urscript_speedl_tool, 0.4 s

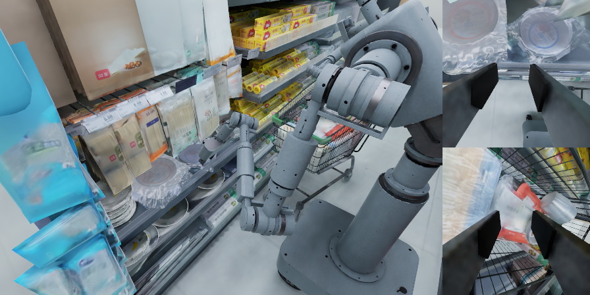R 554 690 1284, 20 83 52, 33 -55 77, 46. L -71 698 818, -38 87 32, 65 0 76, 46. Camera 850, 0 61 79, 100 0 0

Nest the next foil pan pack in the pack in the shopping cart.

speedl(in_tool([0.182, -0.165, -0.166, 0.03, 0.38, -0.64]), a=5) # right
rq_move(124) # right
speedl(in_tool([0.000, 0.000, 0.000, 0.00, 0.00, 0.00]), a=5) # left
rq_move(125) # left
